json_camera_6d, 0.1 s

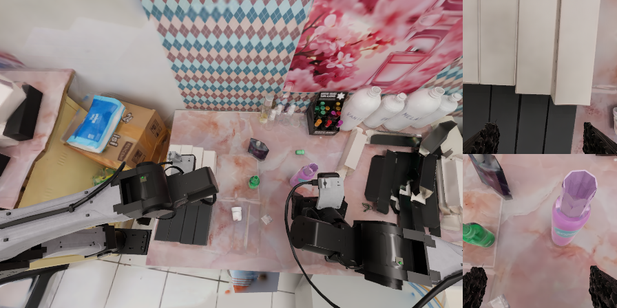R 206 110 511, -4 -34 94, 100 -1 4, 76. L -124 104 552, 2 11 99, 100 -1 -2, 59. Camera 712, -2 -37 -93
{"right": {"position": [0.206, 0.110, 0.511], "rotation": [0.002, -0.939, -0.343, 0.999, -0.012, 0.039], "gripper": 0.076}, "left": {"position": [-0.124, 0.104, 0.552], "rotation": [-0.011, -0.994, 0.109, 1.000, -0.013, -0.016], "gripper": 0.059}}

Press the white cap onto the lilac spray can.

{"right": {"position": [0.180, 0.126, 0.524], "rotation": [0.015, -0.911, -0.413, 0.999, 0.001, 0.033], "gripper": 0.073}, "left": {"position": [-0.168, 0.085, 0.538], "rotation": [0.030, -0.996, 0.088, 1.000, 0.030, -0.004], "gripper": 0.060}}
